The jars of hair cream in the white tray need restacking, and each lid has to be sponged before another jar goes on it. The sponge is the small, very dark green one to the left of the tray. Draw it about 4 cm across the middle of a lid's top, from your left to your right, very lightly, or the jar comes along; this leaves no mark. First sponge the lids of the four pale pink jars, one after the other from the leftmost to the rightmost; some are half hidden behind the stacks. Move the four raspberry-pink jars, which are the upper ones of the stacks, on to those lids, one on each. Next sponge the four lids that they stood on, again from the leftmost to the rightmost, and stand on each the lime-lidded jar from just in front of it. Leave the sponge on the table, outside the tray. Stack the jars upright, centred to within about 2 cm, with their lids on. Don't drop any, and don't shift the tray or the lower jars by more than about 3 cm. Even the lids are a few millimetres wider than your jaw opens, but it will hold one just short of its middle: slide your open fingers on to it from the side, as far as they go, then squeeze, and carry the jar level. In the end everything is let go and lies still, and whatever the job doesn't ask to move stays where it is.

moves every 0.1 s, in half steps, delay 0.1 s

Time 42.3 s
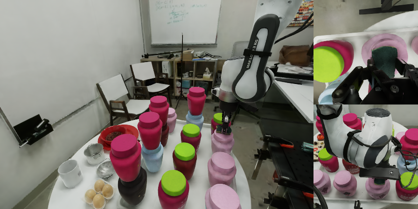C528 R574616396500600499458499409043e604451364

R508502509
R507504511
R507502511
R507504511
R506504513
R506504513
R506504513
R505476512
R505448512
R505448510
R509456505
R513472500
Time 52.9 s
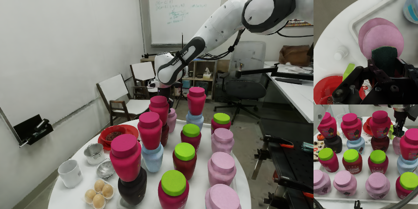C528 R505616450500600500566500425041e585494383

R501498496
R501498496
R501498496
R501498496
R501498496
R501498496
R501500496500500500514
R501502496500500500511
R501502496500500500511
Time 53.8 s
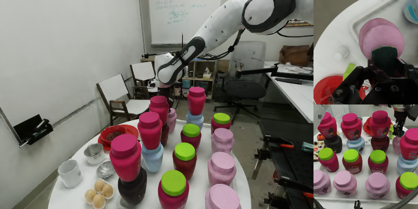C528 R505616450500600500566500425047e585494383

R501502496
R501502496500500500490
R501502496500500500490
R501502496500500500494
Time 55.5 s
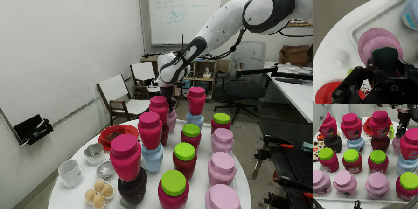C528 R510617454501600500563499423043e587494384

R515498518499504502500
R515498518
R517498520499504502500
R517498520
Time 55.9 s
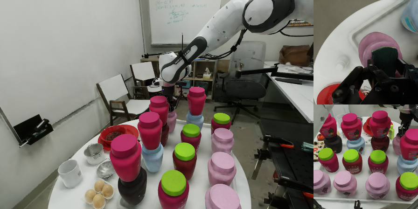C528 R512617456501600499562499421043e587494385

R515498519502504501500
R515498518
R510470514
R507442511
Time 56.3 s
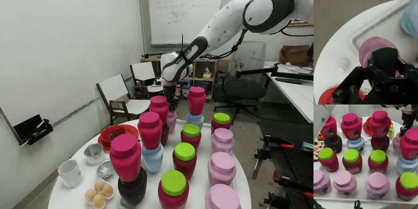C528 R514616458501600500561499421043e588493385

R504444508
R506454502
R509472497
R512488495
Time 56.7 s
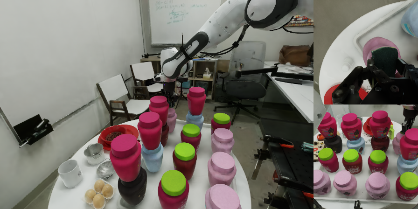C528 R513611459500600501561501421043e589491385

R512494495
R509494497
R506492500
R503492499
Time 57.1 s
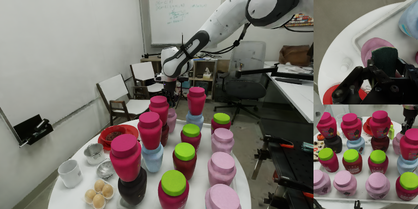C528 R514610459501600500561500420043e589490385

R500494500
hold
hold
hold
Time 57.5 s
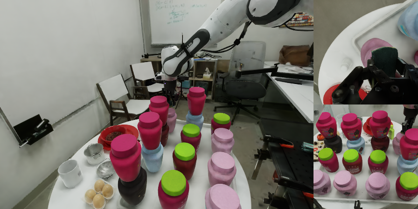C528 R515610459501600500561500420043e589489385

R498504499
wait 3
R496502501
R496502501
R500476494499502502460
R505450485499502502460
R510410470500504500460
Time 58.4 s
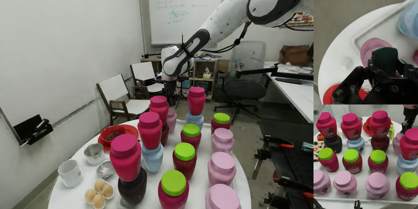C528 R514607458500600500560500420041e590485384

R516378455500508500460
R521360433498514499460
R526356418499520497490
R526368399499524497490
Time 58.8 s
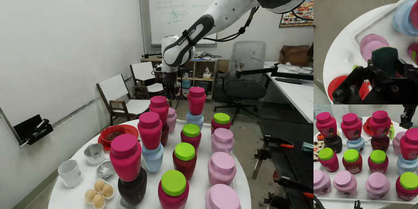C528 R514592453499600499558500419041e593475379

R522380383501524496490
R517408380501524496490
R512430382501522496490
R511448392501522496490
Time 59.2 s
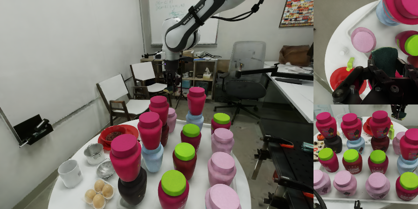C528 R515576438499600499550500414041e597460370

R507462397501520498490
R502470402501520498490
R497474405503520499490
R491482403504522501490
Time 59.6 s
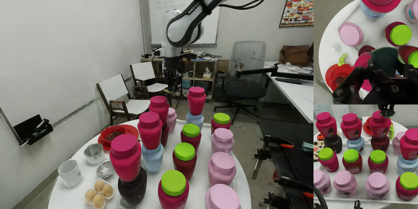C528 R514571422501600498543497410041e600452361

R487486401504522501490
R484490405506520502490
R482494406505520504490
R479496407505520504490
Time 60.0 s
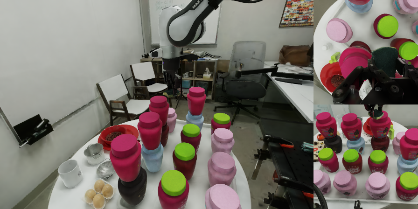C528 R512570409502600498537497407041e600449356

R480496410505520504490
R479496409505520504490
R477494409505520504490
R477494409505520504490
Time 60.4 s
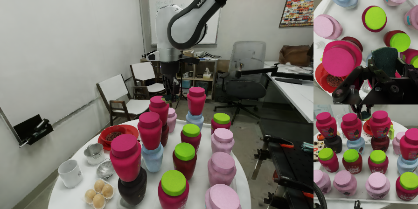C528 R509571393502600498530497405041e600446350

R477494409505520504490
R477496409505522504490
R478496411505520504490
R478500411505520506490
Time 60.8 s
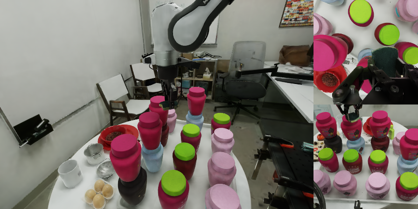C528 R506571380503600498524497403041e600445346

R476502411505520506490
R478504411505520506490
R478510411505520504490
R476514411505520504490
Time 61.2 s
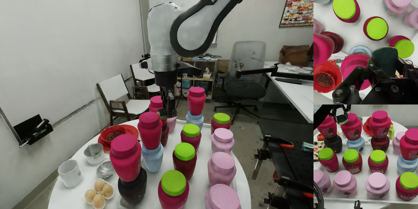C528 R503573366502600498517497401041e599444342

R477518413505520504490
R476526417505520504490
R476534419505520504490
R475540421505518504490
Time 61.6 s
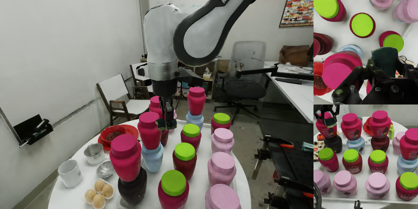C528 R502576350502600497508497400041e597445338

R472550422505518504490
R472558424507518504490
R472560428507518504490
R474566431507518504490
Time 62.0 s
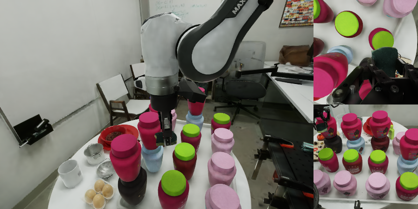C528 R500581339502600497501497400041e593447336

R473570435505518504490
R474572437505518504490
R472576443507518504490
R471580445507516504490
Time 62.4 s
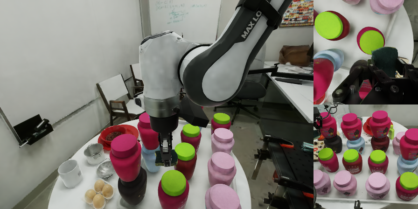C528 R500591327502600497494497400041e588451333

R468582448507516504490
R468584448507516504490
R466586447507518504490
R466586447507518504490
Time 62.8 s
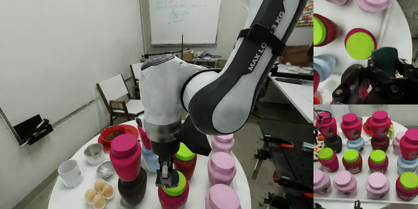C528 R499601318503600497487498401041e581456330

R466588447506516506490
R466590447506516506490
R466590447506516506490
R468590450505516504490
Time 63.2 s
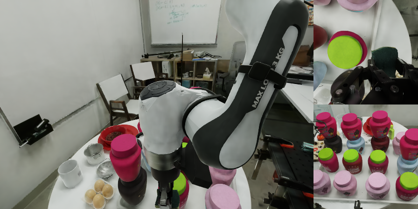C528 R498614308503600498479498402041e574464325

R466592447505516504490
R466592449505516506490
R466596449505516506490
R468598450505514506490
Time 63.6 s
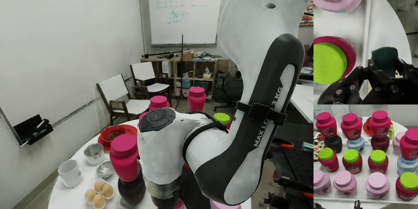C528 R497625300503600498473499404041e568473320

R469598452505514506490
R468602454505510506490
R468600461505508506490
R471594466505506506490
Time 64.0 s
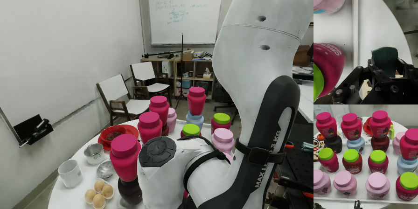C528 R497638294503600499470500405041e564483315

R471582472505506506490
R473570481502504507490
R473558487502504507490
R473548491502504507490
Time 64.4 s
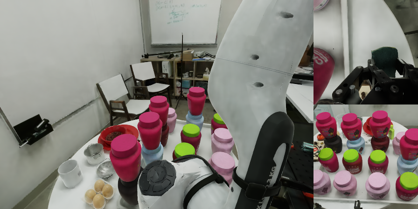C528 R496646291503600499470500405041e561491313

R477542495503504505490
R477538493503504505490
R480536491503504505490
R482530492503504505490
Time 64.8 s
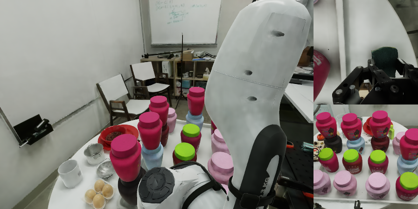C528 R495650291503600498469499405041e560494312

R483530493505504506490
R483530495505504506490
R483526495505504506490
R484522497503504505490
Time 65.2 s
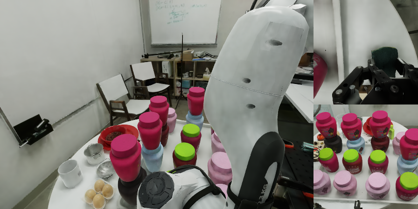C528 R495652290503600499470500405041e560496312

R484518497502504507490
R484516497502504507490
R484514497503504505490
R486514498503504505490
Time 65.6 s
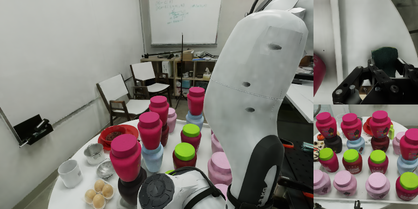C528 R495653290502600499469500405041e560497311

R488512498503504505490
R490510497
R494506498
hold
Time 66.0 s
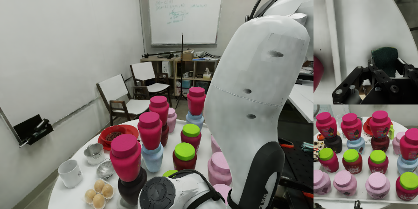C528 R493654290500600500468500405041e560499310

hold
R501496503
R501496503
R504498501
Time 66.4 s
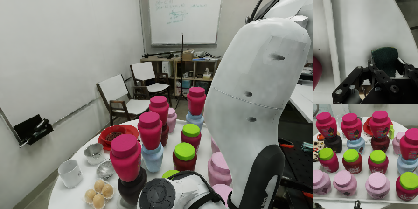C528 R493654290500600500468500405041e560499310

R504498501
R504498501
R504498501
R504498501
R504498501
R504498501501500498519
R504498501501500498519
R504498501501500498519
R504498501501500498512
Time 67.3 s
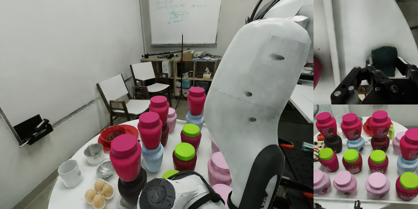C528 R493654290500600500468500405059e560499310

R504498501
R504498501
R502498501
hold
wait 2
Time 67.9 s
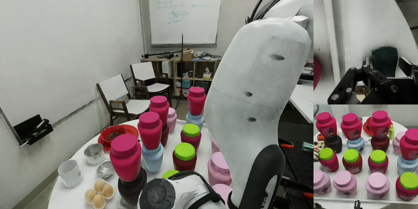C528 R493655290500600500468500405060e560499310

hold
R500496500
R498474499500500500523
R498452499500500500523
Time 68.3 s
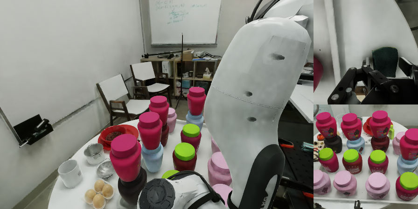C528 R493654290501600500468501405064e560498310

R500426500500500500519
R506408500498500499510
R501400509
R497400516
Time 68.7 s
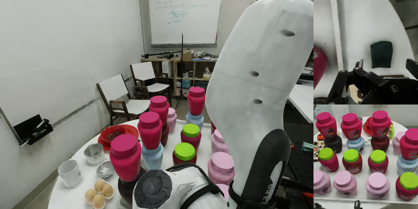C528 R491644290500600501468501405083e561491311

R491404522
R486408525
R484412524
R482414524496496499500
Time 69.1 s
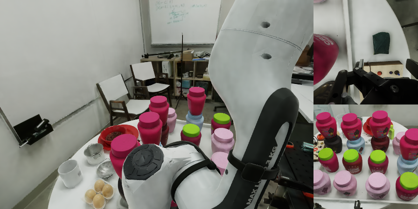C528 R487630295500600502466502406083e565481313

R483414522496494499500
R481414519496494499500
R481414519496494499500
R481414519494494498500
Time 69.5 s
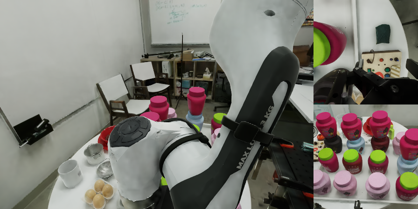C528 R483617299500600503466502406083e568474316

R479414519494496498500
R477416518494496500500
R474416517494496500500
R472418516492496499500
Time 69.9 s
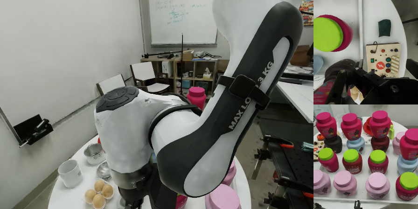C528 R479602305500600503466503406083e572467319

R467418517492494499500
R464420520492494499500
R461422523494494500500
R460424525494496500500
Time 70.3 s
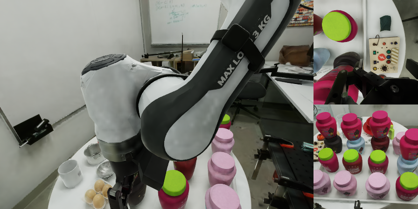C528 R475590310500600503466503406083e575463322

R460426527492496499500
R459428531492496499500
R456436539492494499500
R454442544492494499500
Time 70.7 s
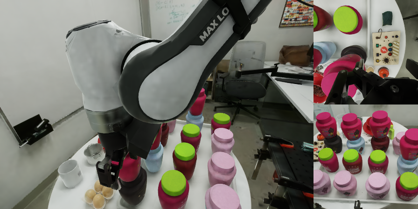C528 R471580316500600503465503406083e576461324

R451458554494494500500
R451470560494494500500
R450488566494494500500
R446502571494494500500
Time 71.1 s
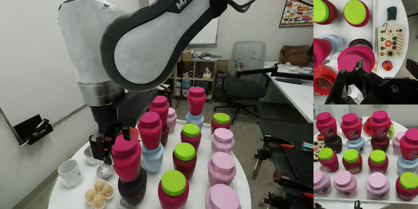C528 R466571328501600503465503406083e576462328

R441516572491494501500
R441526567493494502500
R447528548493494502500
R450528539493494502500
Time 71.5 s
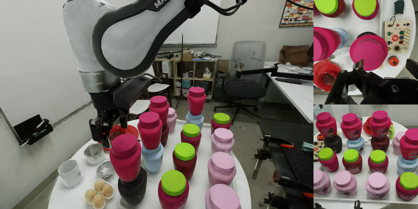C528 R462572339501600503465503406083e574464331

R454526527493494502500
R457524524493494502500
R460522521493494502500
R463522518495494503500
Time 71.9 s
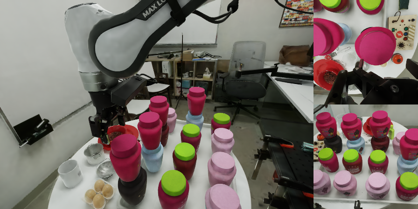C528 R459574344501600502465503406083e571468334

R467520512495494503500
R468520509495494503500
R470520509495494503500
R469520511493494502500
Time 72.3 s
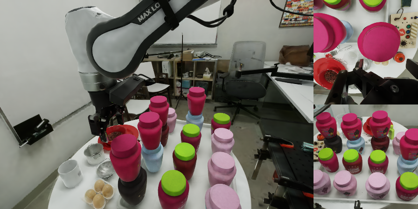C528 R458574347501600502466503406083e570471335

R471520512493494502500
R472518508493494502500
R474516502495494503500
R476516497495494503500
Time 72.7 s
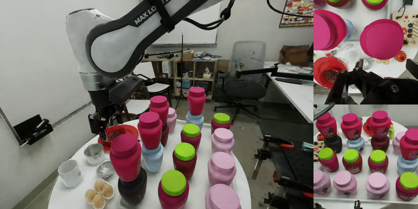C528 R457575349501600502466502406083e569472335

R477514493495494503500
R479514493495494503500
R479514493495494503500
R483514495496496501500
